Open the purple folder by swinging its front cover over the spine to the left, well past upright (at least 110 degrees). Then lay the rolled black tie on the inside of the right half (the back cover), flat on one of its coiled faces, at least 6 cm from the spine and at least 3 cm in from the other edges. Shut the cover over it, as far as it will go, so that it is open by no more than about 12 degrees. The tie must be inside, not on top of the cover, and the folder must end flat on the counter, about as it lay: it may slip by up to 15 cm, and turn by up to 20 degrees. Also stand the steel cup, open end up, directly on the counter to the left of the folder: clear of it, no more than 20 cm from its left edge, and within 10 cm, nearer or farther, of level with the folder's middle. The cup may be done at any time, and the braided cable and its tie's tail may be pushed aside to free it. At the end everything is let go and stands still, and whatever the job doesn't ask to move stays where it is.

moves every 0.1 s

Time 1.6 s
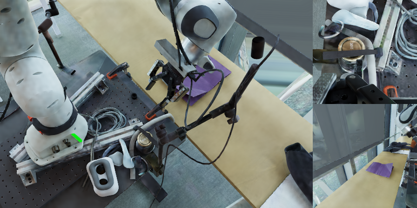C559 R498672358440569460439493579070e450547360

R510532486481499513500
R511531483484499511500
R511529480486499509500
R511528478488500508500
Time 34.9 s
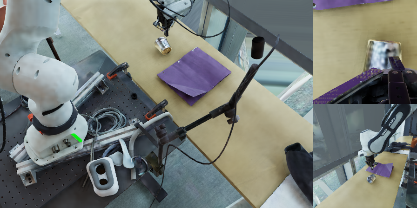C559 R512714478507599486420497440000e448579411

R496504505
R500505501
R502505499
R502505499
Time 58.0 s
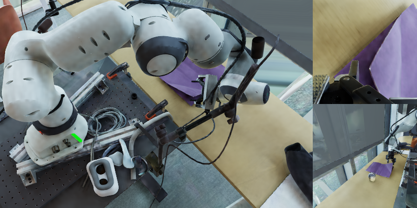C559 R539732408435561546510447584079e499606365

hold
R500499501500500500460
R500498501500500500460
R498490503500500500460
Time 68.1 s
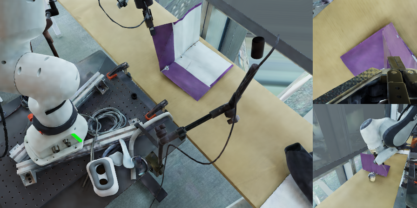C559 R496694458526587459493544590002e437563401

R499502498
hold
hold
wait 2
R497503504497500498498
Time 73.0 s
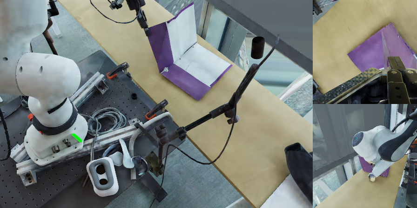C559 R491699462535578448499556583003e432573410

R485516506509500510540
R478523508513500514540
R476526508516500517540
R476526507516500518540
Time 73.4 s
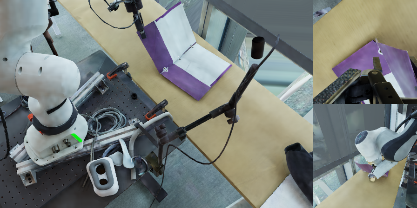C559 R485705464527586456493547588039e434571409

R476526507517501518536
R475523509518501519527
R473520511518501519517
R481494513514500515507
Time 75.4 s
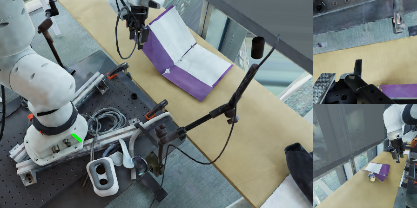C559 R479684430486596476450514586071e436545370

R503502472506495506500
R504504471506495506500
R504505469506495506500
R504507464506494506500
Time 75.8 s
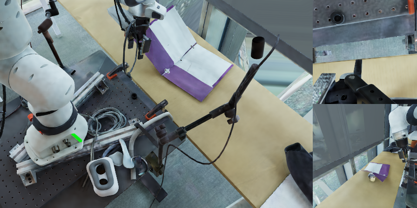C559 R479685420482595476444510582071e435544365

R505506474506497504500
R506508473506498503500
R506511472506498503500
R507513468506497503500
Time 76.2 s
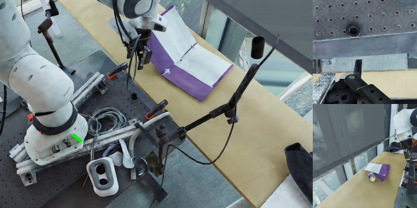C559 R478689408478595476439505579071e435543361

R508511475505498502500
R509510478505499501500
R510508482504500500500
R511508484504500499500
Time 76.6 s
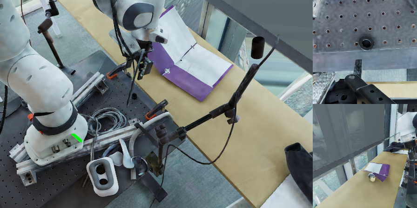C559 R478692400475594477437502578071e435543359

R512507486504500499500
R512506488504500499500
R513505491503500498500
R513504492503500498500
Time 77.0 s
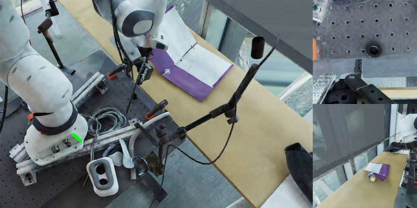C559 R478694395474594478437500577071e436543359

R513504493503500498500
R513504493503500498500
R514504493503500498500
R514503495502500498500
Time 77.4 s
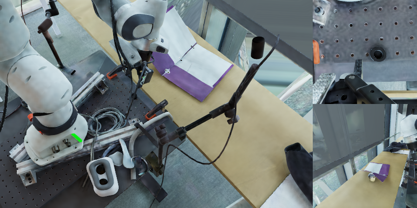C559 R478695393473594478436500577071e436543358

R514502497502500497500
R514501500502500497500
R514501501502500497500
R514500501502501497500
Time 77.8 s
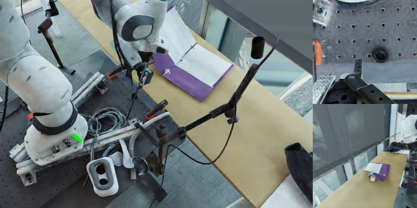C559 R478696392474594478436500577071e436543358

R514500501503501497500
R512500501
R508500500
R504500500
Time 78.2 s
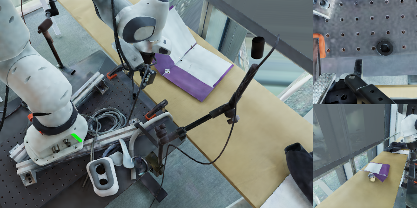C559 R481696392475595480436500577071e437543358

hold
hold
hold
hold
R497514498499500500475
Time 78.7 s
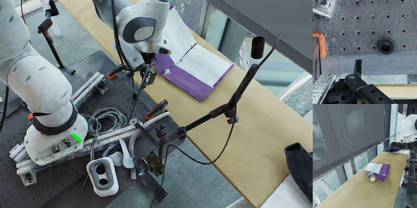C559 R481696392476595481436499577071e437543358

R494526496499500500475
R492529495499500501477
R490533494499500501488
R491531495
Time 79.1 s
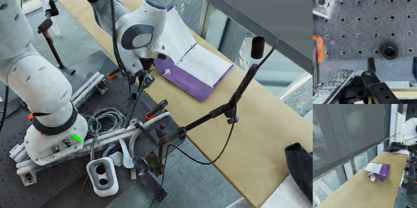C559 R480702391477595480436500577046e440544362

R491529497
R492523499
R492520500
R493517501
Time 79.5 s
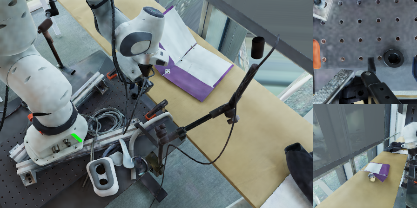C559 R479708389477595480435501576046e444546366

R493516501
R493515501
R492515501
R492515500
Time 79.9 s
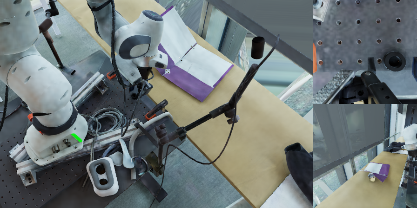C559 R478711389477595480435501576046e445547369

R493513500
R494510500
R495508501
R495506502
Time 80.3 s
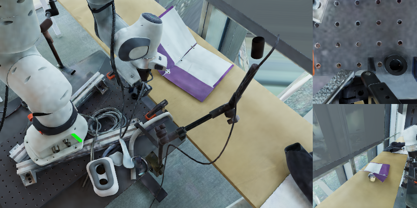C559 R478713388477595479435501576046e446548370

R495505502
R496504501
R498503500
hold
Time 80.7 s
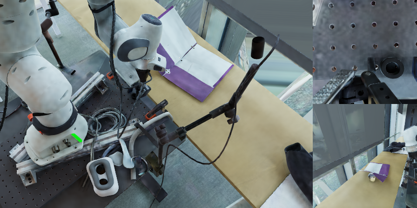C559 R476714389476595480436500577046e447549371

hold
hold
hold
hold
R501499501500500500460
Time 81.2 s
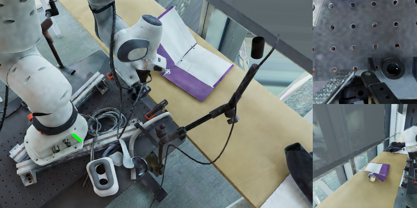C559 R476714389476595480436500577046e447549372

R501499501500500500460
R501499501500500500460
R501499501500500500468
R501499501500500500474
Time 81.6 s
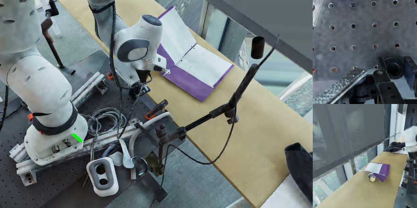C559 R476714389476595480436500577025e447549372

R501499501500500500475
R500499501500500500475
hold
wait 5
R502481502
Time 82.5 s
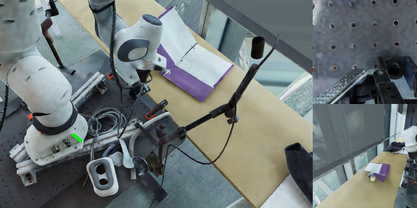C559 R477714389476595480436500577025e447548371

R504463504
R515451510
R526445515
R535458519
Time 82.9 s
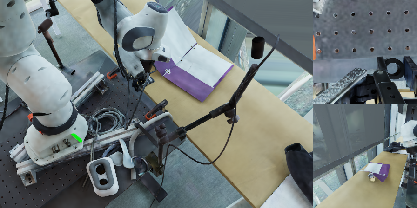C559 R481703394475595482436498577025e442545365

R540475520
R542491519497500500490
R543504518496500501490
R544512518495500501490
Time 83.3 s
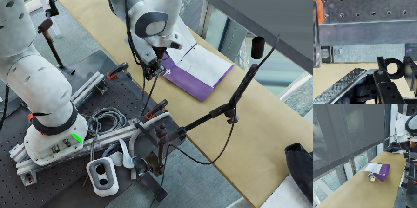C559 R493697401477596484436498577025e443546365

R545516519496500502490
R545520520496500502490
R544522521497500503490
R544523521497500503490
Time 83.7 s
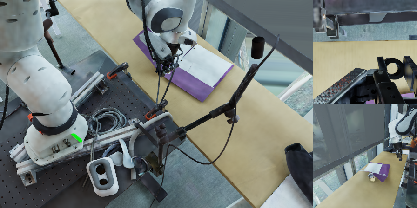C559 R505700408477596483437499577025e451551374

R543526522497500503490
R542528522497499503490
R541530522497499502490
R541531522498499502490
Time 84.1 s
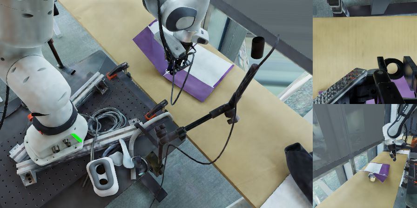C559 R517705414477596482436500577025e459559382

R541531522498500503490
R541531522498500503490
R542531522498500503490
R542531523498499502490
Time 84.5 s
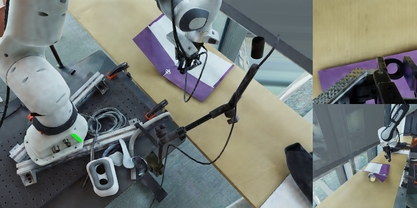C559 R529712421477596482437499577025e467569388

R541531523498499502490
R541532523498500502490
R541532523498500502490
R542533523498500502490
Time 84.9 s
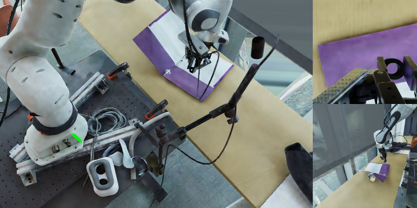C559 R540718427477596482437500577025e474581392

R539537523
R535539523
R528537519
R520538516
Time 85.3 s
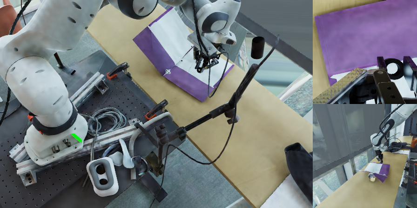C559 R549725433477595481437500577025e480593395

R513536513
R508532511
R505525508
R503522506
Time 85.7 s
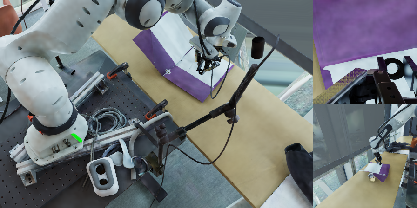C559 R553733436476595481436499577025e482604397

R502519504
R501518503
R500517503
R499517502
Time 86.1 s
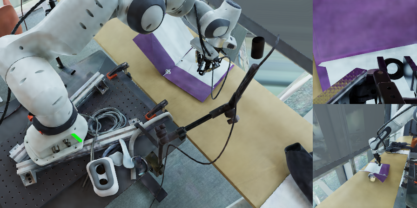C559 R553736438476595481436499577025e483608397

R499517502
R499517502
R498514501
R498512500
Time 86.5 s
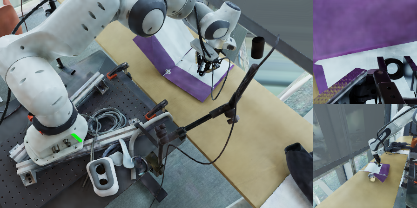C559 R554739438476595481435499576025e483610397

R497509500
R497508499
R497507499
R497507499
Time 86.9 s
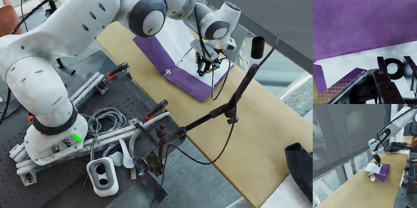C559 R554739438476595481435499576025e484611397

R497507499
R499506500
R500503500
hold
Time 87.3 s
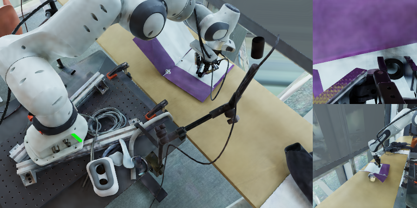C559 R553741438475595480437499577025e484613397

hold
R501498499
R500499498
R500499498
R499499498
R499499498
R499499498
R499499498
R499499498
R499499498
R499499498
R499499498
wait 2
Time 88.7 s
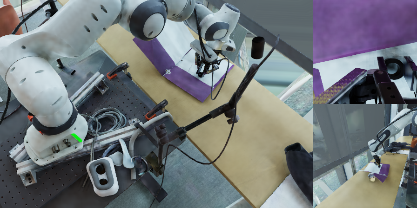C559 R553741438475595480437500577025e484614397

hold
hold
hold
hold
hold
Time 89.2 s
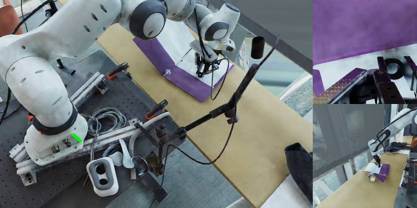C559 R553741438475595480437500577025e484613397

hold
hold
hold
hold
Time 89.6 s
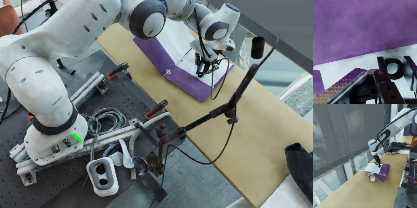C559 R553741438475595480437500577025e484613397

R501501501500499500535
R501501501500499500535
R501501501500500500535
R501501502501500500526
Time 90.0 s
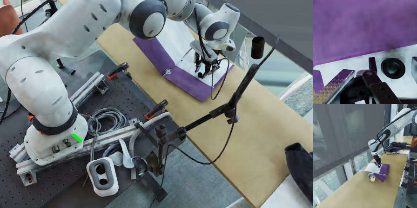C559 R553741438475595480437500577043e484613397

R501501502501500500517
R501501502501500500507
R501501502
R501501502
R501501502
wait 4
R500482501
R499464502
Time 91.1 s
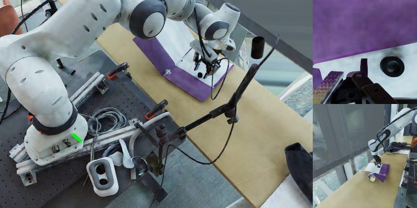C559 R554740439476595480437500577060e483611398

R486452512500498497500
R471446520500496494500
R459452524499495493500
R453460523498495491500
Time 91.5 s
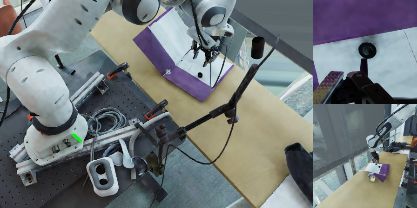C559 R551728446480597483434500575060e480602399

R454468517498496491500
R458472512498497491500
R462473509498498490500
R465473509498498490500
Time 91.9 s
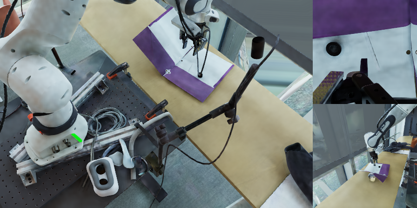C559 R538720457491598483430506571060e469588403

R466472511498498490500
R465471513499497490500
R466471513499497490500
R467472514499498490500
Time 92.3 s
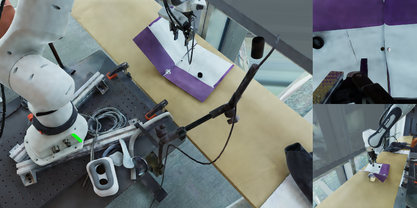C559 R528713465500599483427511568060e460580405

R467472514499498489500
R469472514500498489500
R469473515500498489500
R469472515500498490500
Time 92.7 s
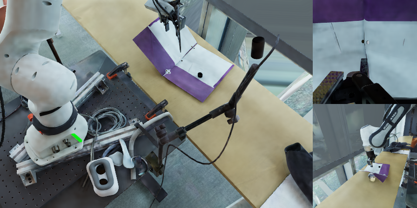C559 R518706473510598485426518565060e451575406

R470473515500498490500
R470475517500498490500
R469478518500498490500
R471481517500498491500
